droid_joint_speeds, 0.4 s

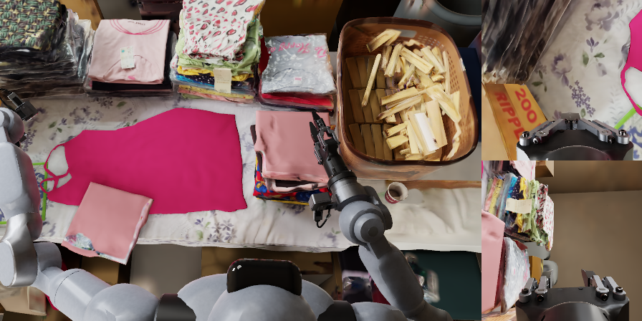R joints -57 51 22 139 -53 -20 -45, 513 -145 377, 95 31 -10, 9 3 100, 46. L joints 18 -34 -16 -51 41 23 60, 586 757 135, 41 39 -82, -54 -62 -57, 0. Camera -14 29 1248, 42 1 -91, 3 -100 1

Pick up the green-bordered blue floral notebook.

[0.00, 0.00, 0.00, 0.00, 0.00, 0.00, 0.00, 0.48, 0.11, -0.10, -0.15, 0.17, 0.15, 0.05, -0.08, 1.00]
